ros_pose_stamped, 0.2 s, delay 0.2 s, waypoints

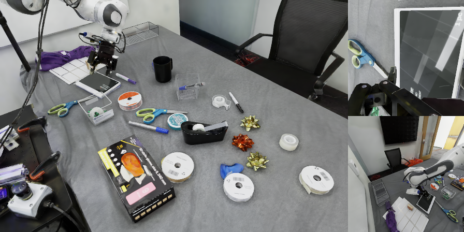R 491 266 37, -60 -18 -78, 75 22 -63, 87. Camera 265 -724 608, 40 62 -67, 81 -58 -5
pose: {position: {x: 0.4913, y: 0.2660, z: 0.0374}, orientation: {x: -0.563, y: -0.756, z: 0.268, w: 0.197}}
gripper: {position: 0.0870}

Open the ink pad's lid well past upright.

pose: {position: {x: 0.4845, y: 0.2634, z: 0.0554}, orientation: {x: -0.559, y: -0.751, z: 0.282, w: 0.207}}
gripper: {position: 0.0874}
